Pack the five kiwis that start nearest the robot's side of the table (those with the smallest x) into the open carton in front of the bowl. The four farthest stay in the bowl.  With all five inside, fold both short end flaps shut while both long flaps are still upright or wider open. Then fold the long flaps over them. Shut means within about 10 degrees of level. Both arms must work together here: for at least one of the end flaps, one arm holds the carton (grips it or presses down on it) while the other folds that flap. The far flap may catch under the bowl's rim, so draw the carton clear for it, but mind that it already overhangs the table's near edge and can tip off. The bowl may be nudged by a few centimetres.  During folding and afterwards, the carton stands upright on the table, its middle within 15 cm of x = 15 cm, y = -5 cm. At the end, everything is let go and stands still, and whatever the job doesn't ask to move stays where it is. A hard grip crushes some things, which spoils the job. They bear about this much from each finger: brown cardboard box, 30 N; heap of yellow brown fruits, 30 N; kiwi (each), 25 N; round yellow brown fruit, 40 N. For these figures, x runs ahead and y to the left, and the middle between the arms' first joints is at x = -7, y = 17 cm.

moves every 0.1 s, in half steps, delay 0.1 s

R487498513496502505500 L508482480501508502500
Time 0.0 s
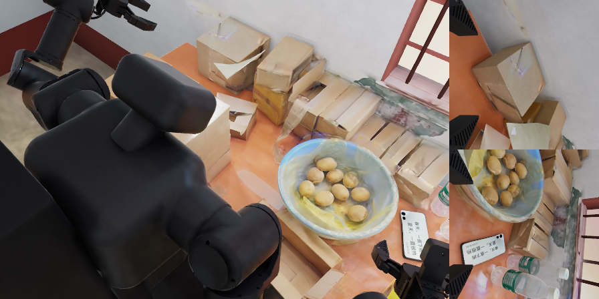C551 R608707346527557577594501466108e513689268 L442678536575560528532503405108e374666443

R475496524490504510500 L515464458502518503500
R458488545485504513492 L526440432504530507500
R451486555481506515492 L533430413505538511500
R444484567481506515487 L540432398506542513500
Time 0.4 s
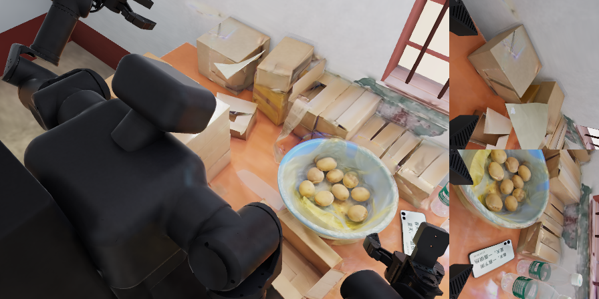C551 R602708351525567570592507461105e518689269 L445670526577562516516505401108e373662443

R469498555488502511491 L541444390507544510500
R463476545493500507494 L526472434504526507500
R476486521491506508500e580414441 L508492483502506503500e489484498
R455480533481510515494e615402463 L520492448501518504500e488482496
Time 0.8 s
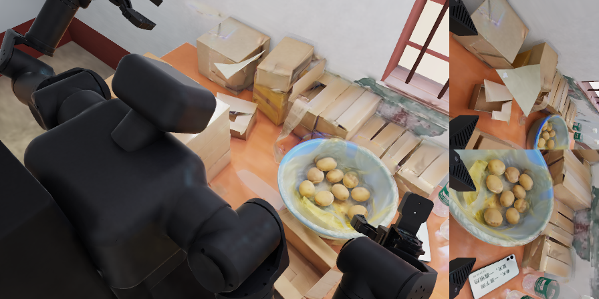C551 R596709361521574564591510459094e531687273 L452660509575566501493509401108e370656444

R433478550475514524494e644358460 L537484395504538509500
R415478567468518531490e668318470 L549486373508544512500
R401486572460526541492e684284493 L548492375507542510500
R397506565452534550489e687266526 L549496373505544511500e493464507
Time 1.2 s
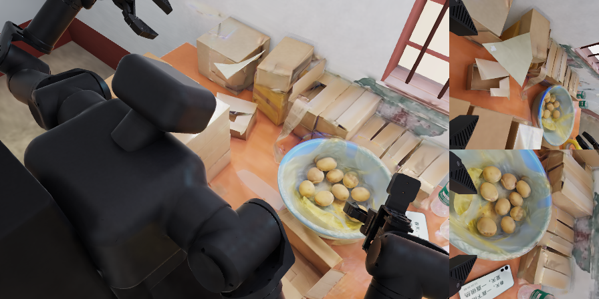C551 R590707371518575563592510461086e544675269 L459658489569571485469510405108e369653444

R413524542446540551492e665310562 L549498373505544511500e496450512
R446544498438542544495e622370572 L525500427504524509500
R468554485437540535493e580448593 L523502434503522508500
R472544505449530528495e551506608 L534500412503530508500
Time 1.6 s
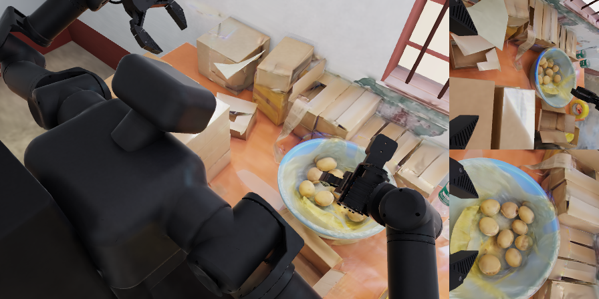C551 R575707384506587548584522450077e564657276 L467657469559575471446510416108e368646446

R469526529469516521494e531522595 L530498419504528507500
R473508542486504512500 L519500446503520505500
R493500522 L510500472502510503500
R495500511e504496507 L503500491
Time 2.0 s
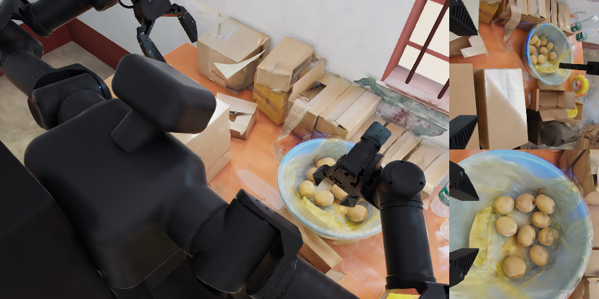C551 R570713388499596529575520437071e570659291 L472657455551578464433509426108e369638448

hold
hold
hold
hold
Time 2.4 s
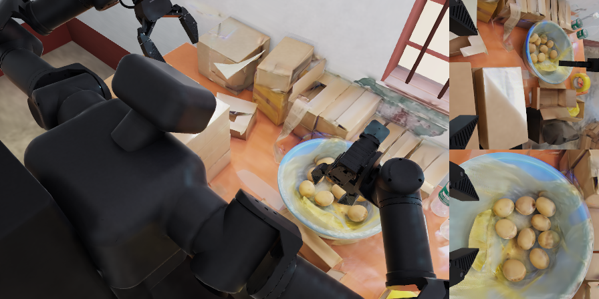C551 R570713388498596528575520437071e570659292 L473657454550579464432509427108e370636449

R504514507502512503500 L512502485
R509528513501522509500 L525502469501500502500
R508550516501534516500 L537506448503500505500
R513562523502544521500e489520498 L548508439507500507500
R512568521500546522494e488524501 L550510432507502507500
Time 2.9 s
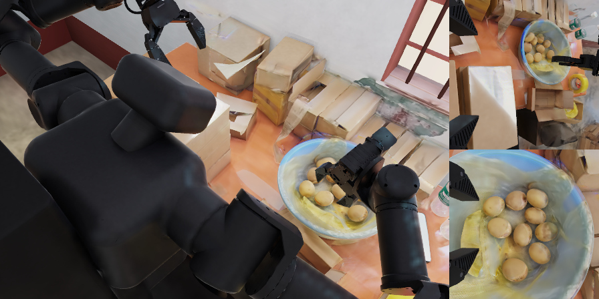C551 R572719392497595531559527424071e569662292 L479657447549580465433509426108e371628450

R515570522499544520494 L550510432506502508500
R509568523501544519493 L551510429506500508500
R506566520501542519500 L551512429507500507500
R501562519500526514500 L546518425507502507500
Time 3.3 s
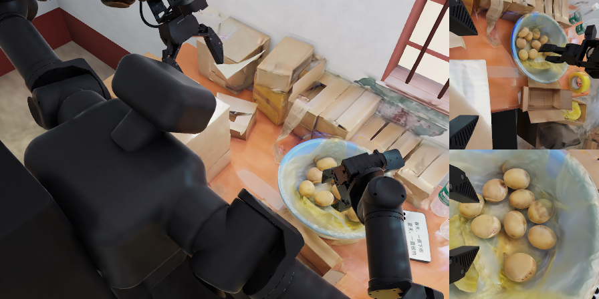C551 R576732397495594534527534410064e566668294 L491659432546583468433509426108e379607450

R501560519500512507500 L542522423506502508500
R495556518 L535524423506502508500
R494554516 L531526428507502507500
R494532509498500501494 L522522444505502504500
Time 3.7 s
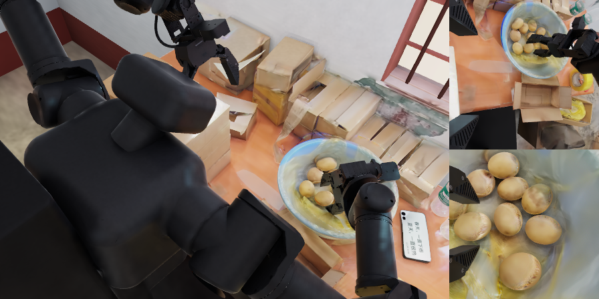C551 R576743401494594535517535408063e563673297 L500663417542586472433508426108e392591449

R497510502500500500494 L516516455502502503500
R501498502500500500488 L509508477
R498498501500500500488 L503502493
R498500501500500500488
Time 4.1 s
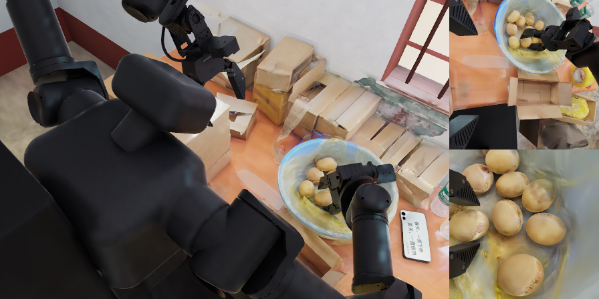C551 R576746402494594534517535408054e562675299 L502666410540588473432508427108e400585448

R498500501500500500488
R498500501500498500488
R498500501500498500490
R500500500500500500494
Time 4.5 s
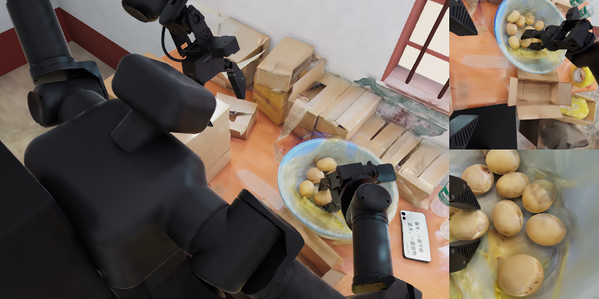C551 R576746402494594534518535408045e562674299 L502665410540588473432508427108e400585448

R500500500500500500494
R500474493500500500494
R502450484498500501504
R502422474495494496500
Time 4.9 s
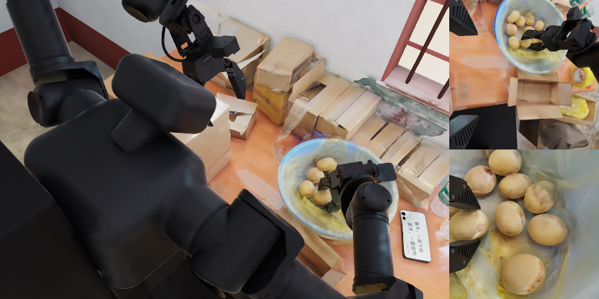C551 R575743401493594533518534408045e563673298 L502665410540588473432508427108e400585448

R498408468490488492500
R489396459480476489500
R481396450473468485500
R478410442472464483500
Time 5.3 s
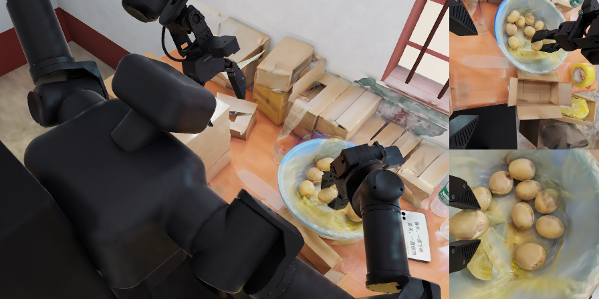C551 R573725391494598520530521407045e567665296 L502665410540588473432508427108e400585448

R472426434472462483500e554376495
R478452411469464480500
R478468399469464480500
R469486390466464482500
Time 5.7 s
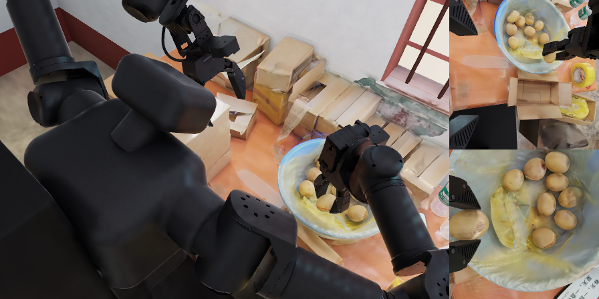C551 R566713376503600498555497416045e575646296 L502665410540588473432508427108e400585448

R470496388466464482500
R471512389468464481500
R472524395469466483500
R478528421475472488500
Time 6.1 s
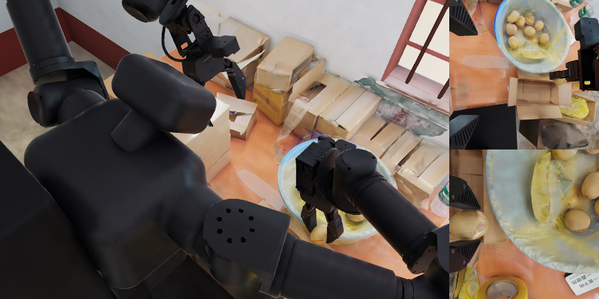C551 R560715354518596477572471436045e578630295 L502665410540588473432508427108e400585448

R483526444482480491500
R491514472489490495500
R495502489497496499500
hold
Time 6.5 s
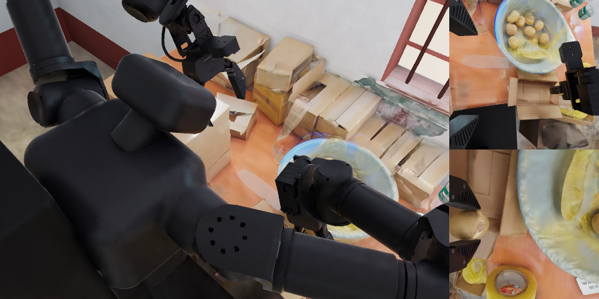C551 R557719344526592470577461449045e578626299 L502665410540588473432508427108e400585448

Re501492504
Re500492507
hold
hold
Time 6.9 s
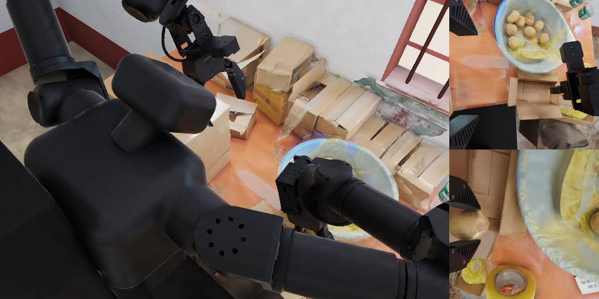C551 R557719344527592470577461449045e578625299 L502665410540588473432508427108e400585448

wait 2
R496526498
R493550500497500499500
R491574494e506510552
R494586495e505514554
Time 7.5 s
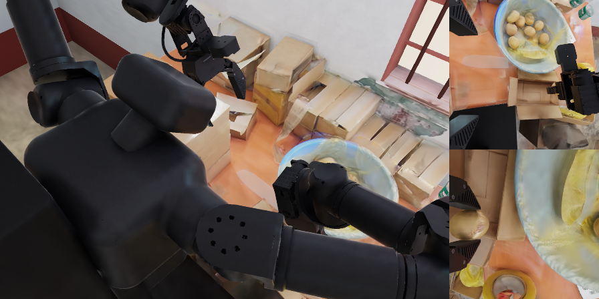C551 R556725345527592470577461449045e579626303 L502665410540588473432508427108e400585448

R499576491
R500568493
R501556494
R500546493
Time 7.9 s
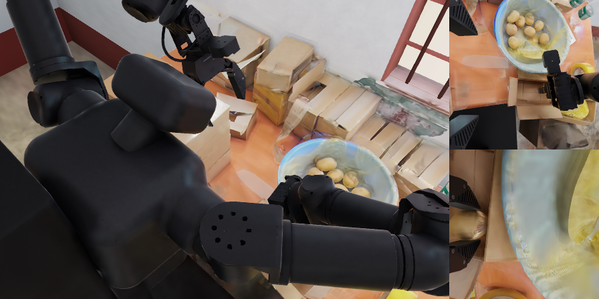C551 R555740344527591470577461449045e579630311 L502665410540588473432508427108e400585448

R499526496500500500514e500494529
R501508497500500500509e499482527
R507498500499498498506
hold
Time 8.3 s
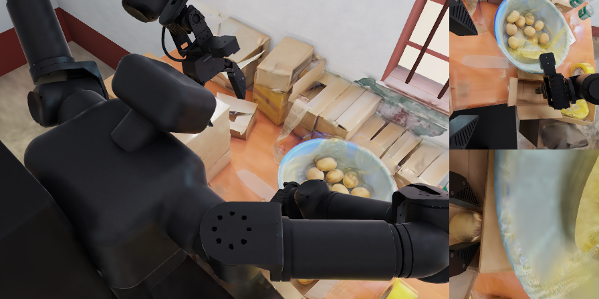C551 R555744344526591469577461449053e579630316 L502665410540588473432508427108e400585448

hold
hold
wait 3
R497476507
R492450513500502500500
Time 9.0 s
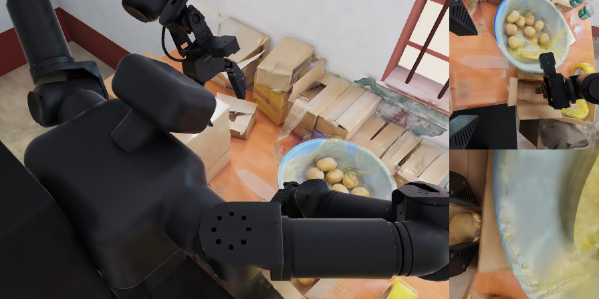C551 R555743344527591469577460450054e579629316 L502665410540588473432508427108e400585448

R492422520
R494408519
R505404547515492504500e493430468
R513406576527486511500e490428453
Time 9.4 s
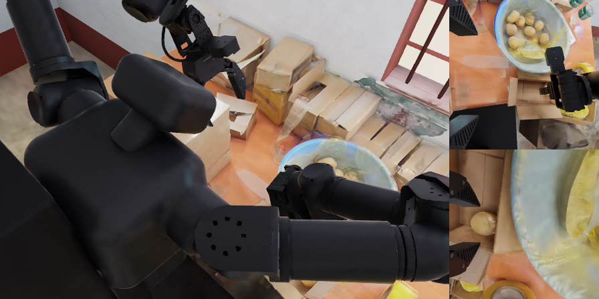C551 R553728347525592469578462450054e579622312 L502665410540588473432508427108e400585448

R528430602533482514500
R530458620537482516500
R535480623535484515505
R533492623535482515505
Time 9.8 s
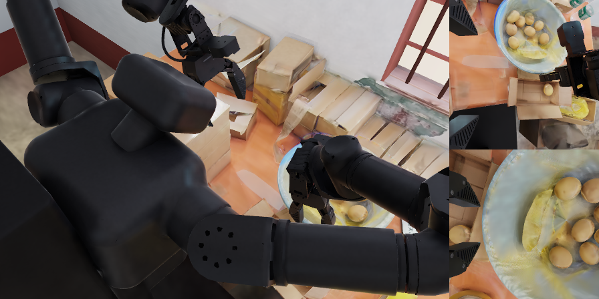C551 R557717367516599494587483454054e578613307 L502665410540588473432508427108e400585448

R532508618532482515505
R528522612530482516500
R524540595529484514500e508546516
R521554580526486514500e508556512
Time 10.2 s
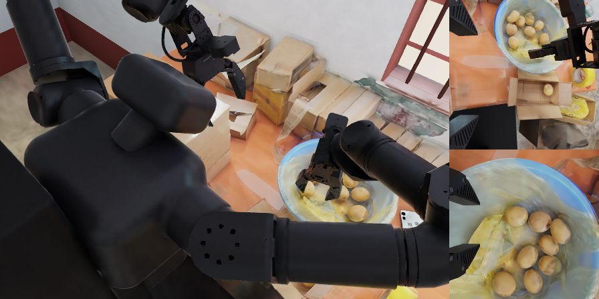C551 R563719392503598520594504466059e578615310 L502665410540588473432508427108e400585448

R511554555519490514500
R509544538514492510500
R503524519508496504500
R502510503
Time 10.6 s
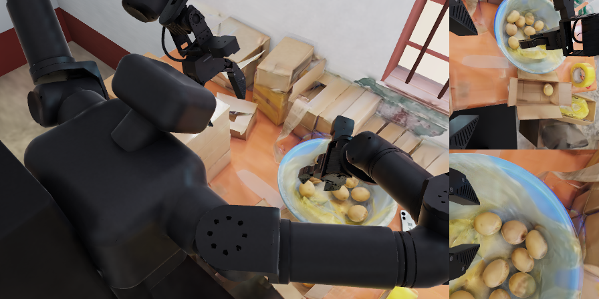C551 R565728403494594533595515474059e579622312 L502665410540588473432508427108e400585448

hold
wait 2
R495526511
R492552520
R488566518498498501500
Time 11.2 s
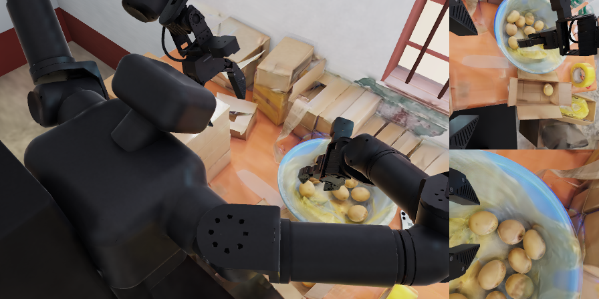C551 R565731406494594534595515474059e579624314 L502665410540588473432508427108e400585448

R488566515
R493560514
R495556513
R496534505497500499494e497528514
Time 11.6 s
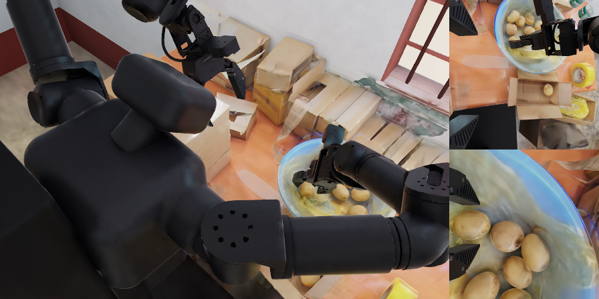C551 R564743410493594534596516475059e579630322 L502665410540588473432508427108e400585448

R496514498498500501494e500518500
R498500501501500502488
R502500499500500500488
R502500499500500500488
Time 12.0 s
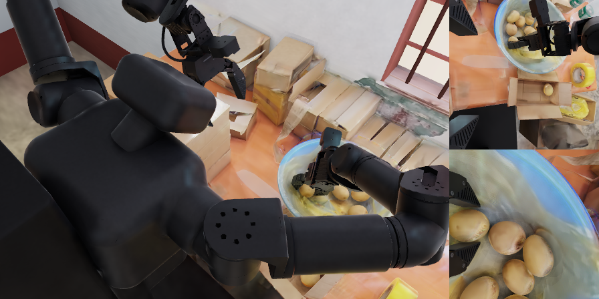C551 R563746410493594533596516475050e578633323 L502665410540588473432508427108e400585448

R500500500500500500488
R500500500500500500489
R500500500500500500494
R503474493500500500494
